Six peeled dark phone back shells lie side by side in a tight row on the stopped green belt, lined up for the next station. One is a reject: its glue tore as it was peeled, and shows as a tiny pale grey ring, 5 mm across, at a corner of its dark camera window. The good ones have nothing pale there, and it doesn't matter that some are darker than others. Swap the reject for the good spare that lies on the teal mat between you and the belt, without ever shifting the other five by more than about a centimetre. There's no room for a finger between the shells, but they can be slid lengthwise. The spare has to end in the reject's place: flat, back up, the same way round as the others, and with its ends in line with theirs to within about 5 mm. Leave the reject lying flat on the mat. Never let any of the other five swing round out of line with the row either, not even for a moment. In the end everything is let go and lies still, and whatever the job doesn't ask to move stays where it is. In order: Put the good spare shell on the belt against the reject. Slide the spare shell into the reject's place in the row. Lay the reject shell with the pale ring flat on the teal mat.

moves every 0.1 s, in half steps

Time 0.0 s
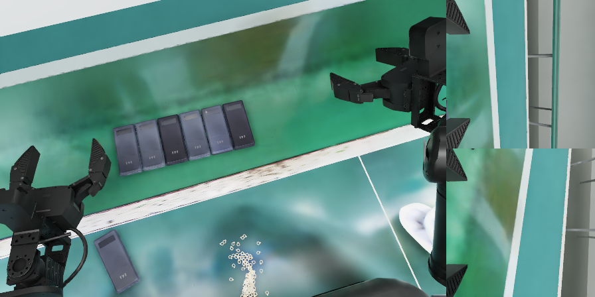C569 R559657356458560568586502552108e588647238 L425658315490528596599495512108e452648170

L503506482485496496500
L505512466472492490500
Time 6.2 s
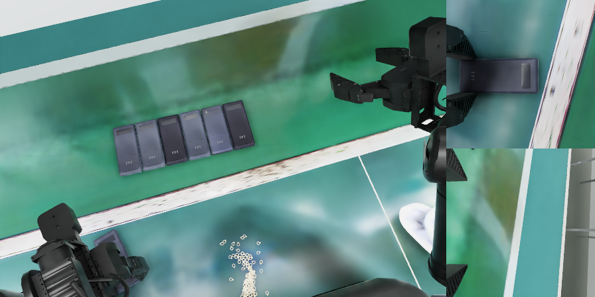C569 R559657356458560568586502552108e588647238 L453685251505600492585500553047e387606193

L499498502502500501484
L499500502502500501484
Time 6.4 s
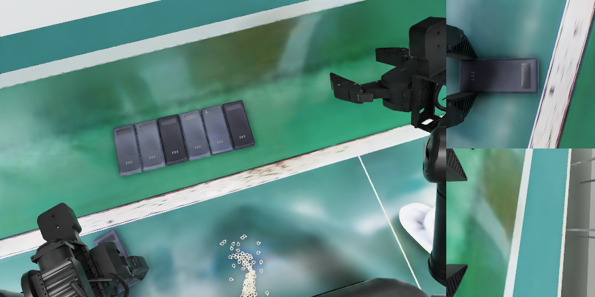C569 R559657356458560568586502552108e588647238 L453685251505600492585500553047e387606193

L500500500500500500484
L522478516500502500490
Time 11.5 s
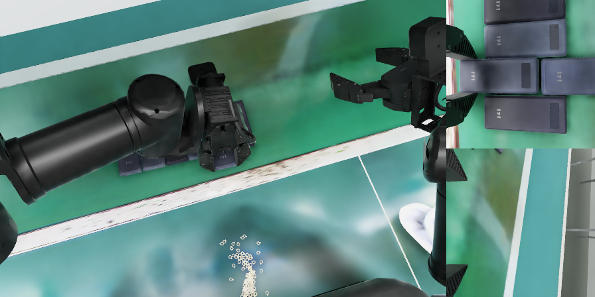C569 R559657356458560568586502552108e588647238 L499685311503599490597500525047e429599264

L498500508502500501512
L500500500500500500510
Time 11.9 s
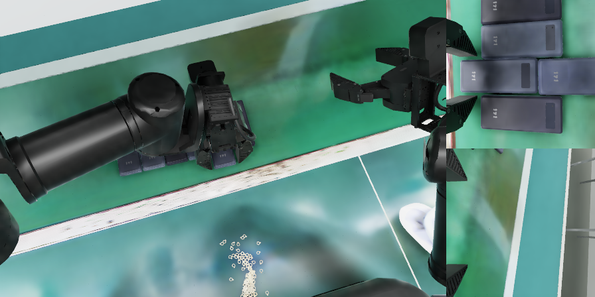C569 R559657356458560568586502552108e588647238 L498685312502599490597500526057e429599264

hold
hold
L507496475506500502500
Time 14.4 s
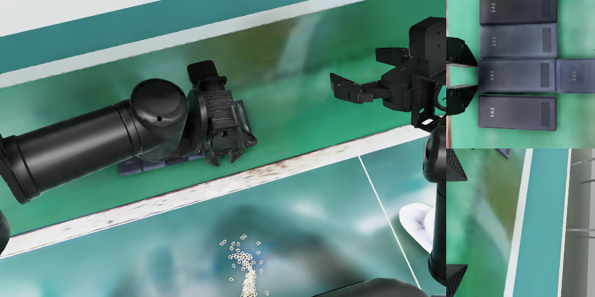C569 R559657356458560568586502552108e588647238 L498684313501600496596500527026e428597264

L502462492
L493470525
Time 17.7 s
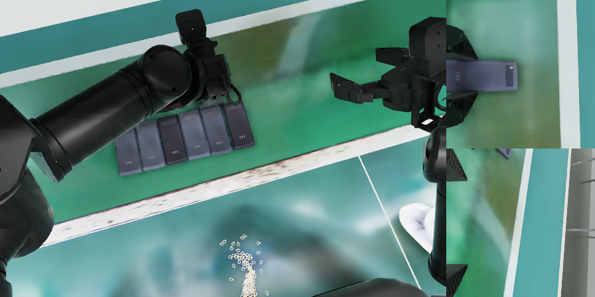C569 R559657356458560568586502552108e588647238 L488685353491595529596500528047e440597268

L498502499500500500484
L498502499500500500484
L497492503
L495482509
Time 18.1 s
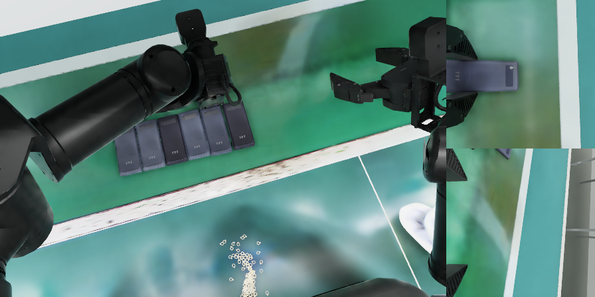C569 R559657356458560568586502552108e588647238 L487684353492595529596500528047e440597268

L496462507
L499450504
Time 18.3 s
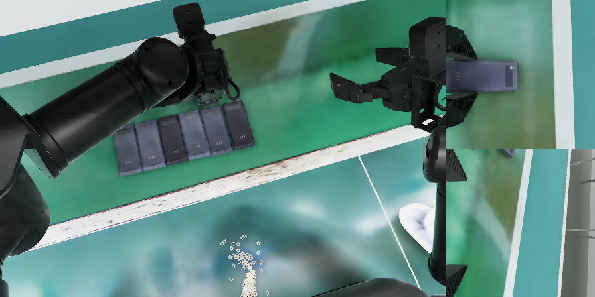C569 R559657356458560568586502552108e588647238 L487680354491595529596500528047e438596268

L497466472502502501490e456508486
L490486444502504501490e431524471
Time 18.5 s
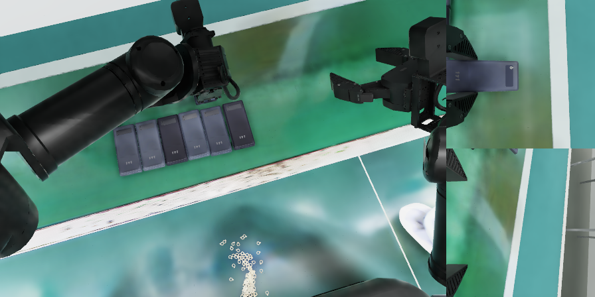C569 R559657356458560568586502552108e588647238 L485677351490595530596501528047e434596267

L495502441499504496490
L499500442499506498490
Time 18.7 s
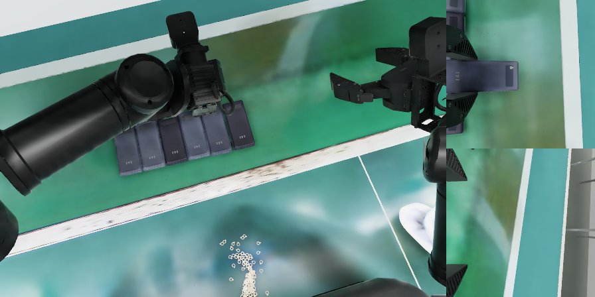C569 R559657356458560568586502552108e588647238 L485678344492595530597500526047e428598264

L491498435500506500490
L487500426500506500490
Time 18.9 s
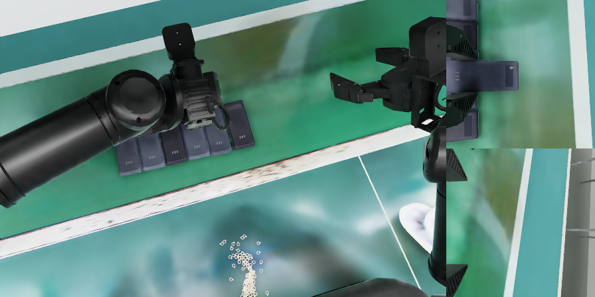C569 R559657356458560568586502552108e588647238 L483677338492595530597501524047e422599261

L493500448
L495500449501506498490
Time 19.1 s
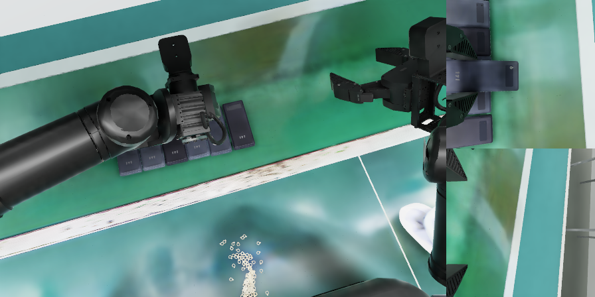C569 R559657356458560568586502552108e588647238 L482677333493595530597500523047e418600258

L490500437500506500490
L485502425500506500490
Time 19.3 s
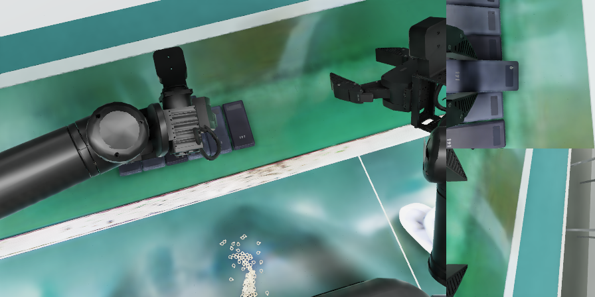C569 R559657356458560568586502552108e588647238 L480677326493595530598500521047e414601255

L496502447
L491502448498504499490e470490480
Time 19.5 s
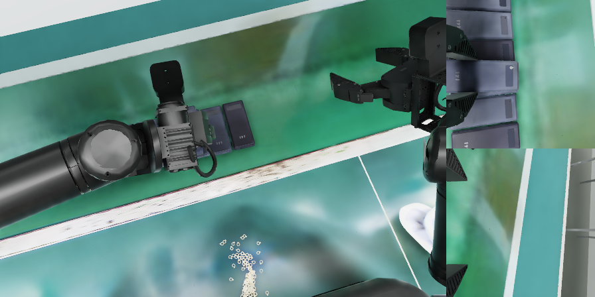C569 R559657356458560568586502552108e588647238 L480678321494595530598500519047e410601252

L488500439500504500490e464488474
L484500427500506500490
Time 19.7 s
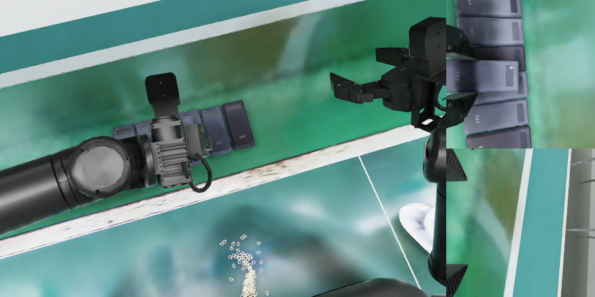C569 R559657356458560568586502552108e588647238 L478678314495595531598500518047e406600249

L492500446
L491500448500504500490
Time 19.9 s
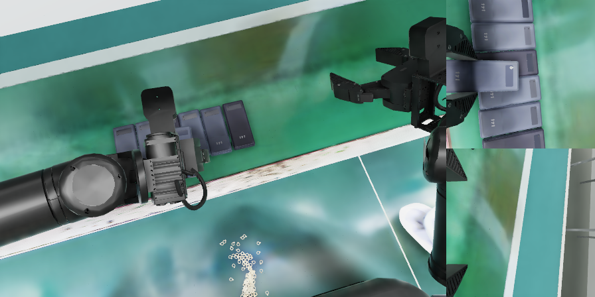C569 R559657356458560568586502552108e588647238 L477678309495595531599500516047e403600246

L488500439500504500490
L485504424498506499490
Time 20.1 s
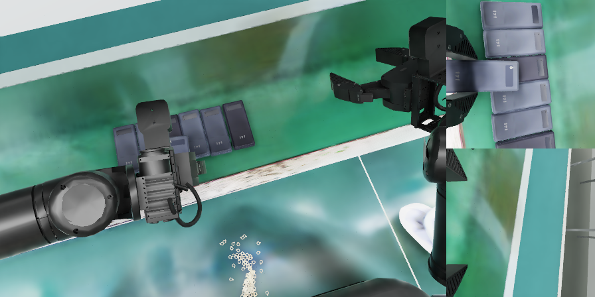C569 R559657356458560568586502552108e588647238 L475678302496595531599500515047e400600242

L493502448
L491502448500504500490e479488478
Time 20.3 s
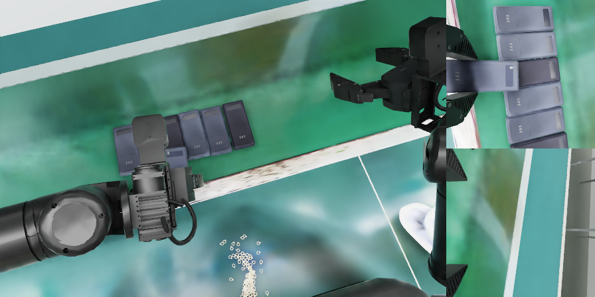C569 R559657356458560568586502552108e588647238 L475678297496595531599500514047e398600239

L488500439500504500490e473486468
L485500425499506502490
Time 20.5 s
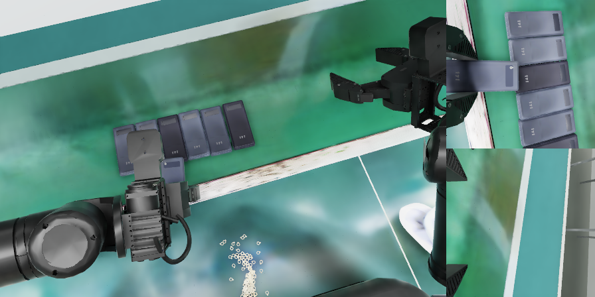C569 R559657356458560568586502552108e588647238 L473678291496595531599500512047e395599235

L491500448
L492502446498504499490
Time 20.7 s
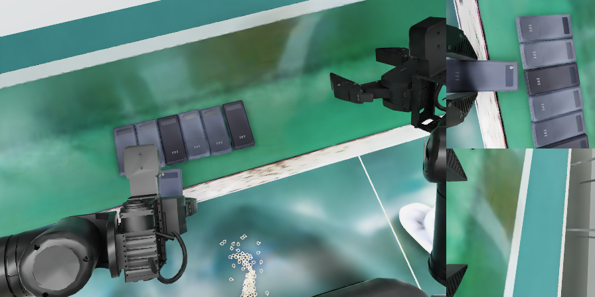C569 R559657356458560568586502552108e588647238 L472678285497595531599500510047e393599232

L486500436500506500490
L485502424498506499490
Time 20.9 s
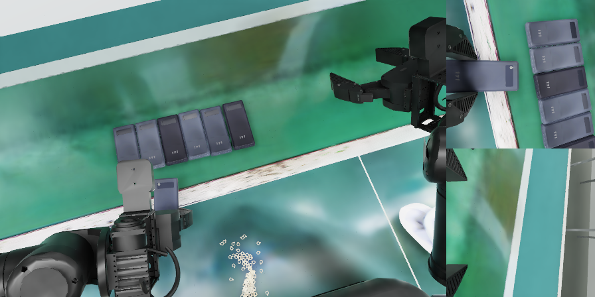C569 R559657356458560568586502552108e588647238 L470678279497595531600500509047e391599227

L492502444
L491502448498504499490
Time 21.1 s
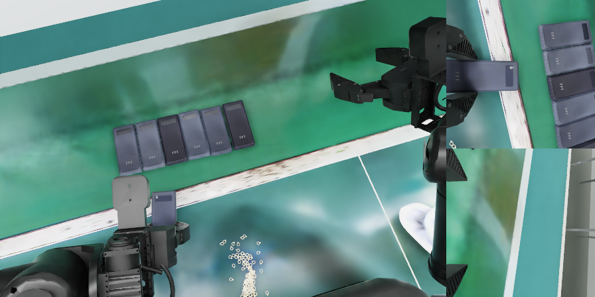C569 R559657356458560568586502552108e588647238 L469678274498595531600500507047e389598223

L488500439500506500490
L486504422498506499490
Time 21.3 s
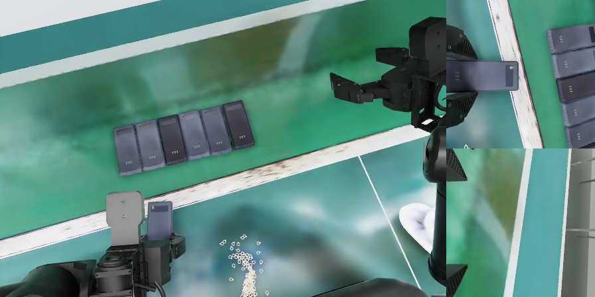C569 R559657356458560568586502552108e588647238 L468678268498595531600500506047e387598217

L493502448
L498520462
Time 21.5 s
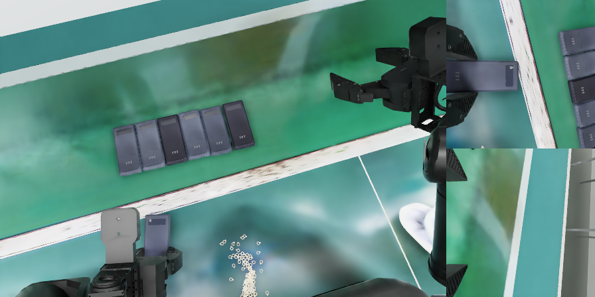C569 R559657356458560568586502552108e588647238 L467679263499595531600500505047e386598213

L494534467500504500490
L496534470
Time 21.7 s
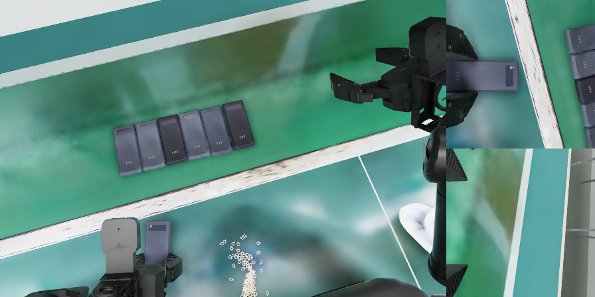C569 R559657356458560568586502552108e588647238 L467682260499595531600500503047e385599211

L497524487
L501512498500500500516
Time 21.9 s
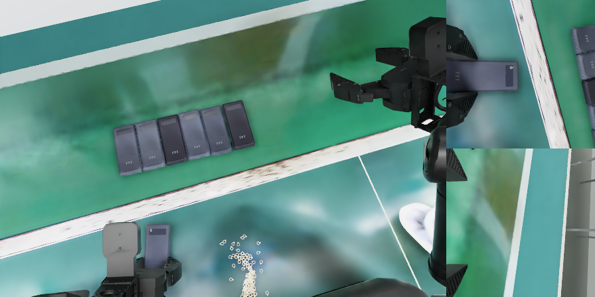C569 R559657356458560568586502552108e588647238 L466684259499595531600500503048e385599210

L500504500500498500516
L500500500500500500514
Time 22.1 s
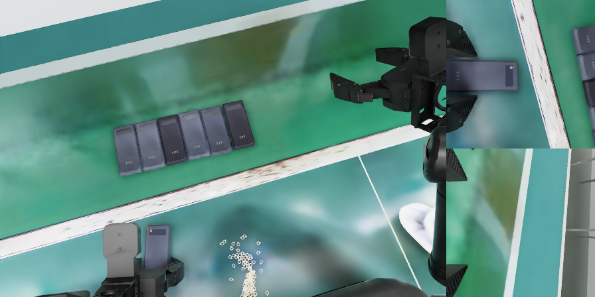C569 R559657356458560568586502552108e588647238 L466684259499595531600500503058e386600210

L500500500500500500506
hold
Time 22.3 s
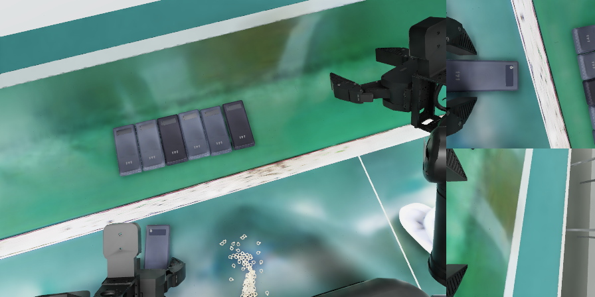C569 R559657356458560568586502552108e588647238 L466684259499595531600500503061e386600210

hold
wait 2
L500476500
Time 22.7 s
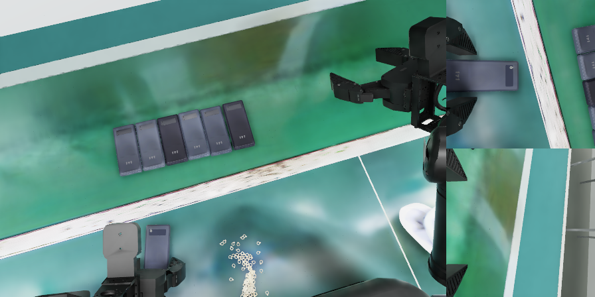C569 R559657356458560568586502552108e588647238 L466684259499595530600500504061e385599210

L500450500
L501424504502500501509
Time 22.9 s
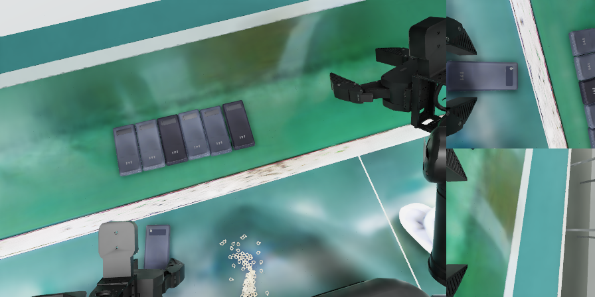C569 R559657356458560568586502552108e588647238 L466678258499596529600500504062e385597210

L500414506502500501509
L502444507504502499507
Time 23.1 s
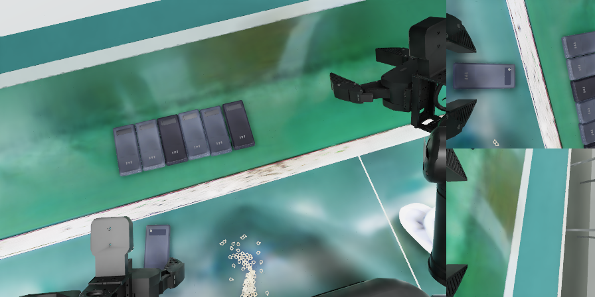C569 R559657356458560568586502552108e588647238 L466671258499595530600500504068e384594209

L500480508
hold
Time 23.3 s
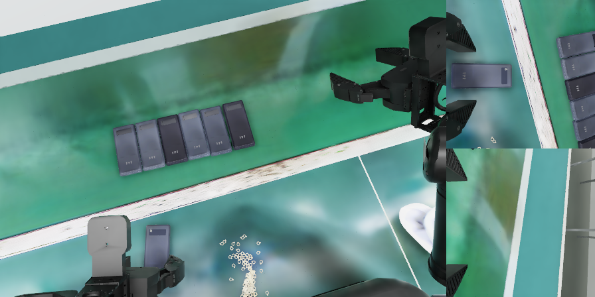C569 R559657356458560568586502552108e588647238 L466669259499595531600500504069e384594209

hold
hold
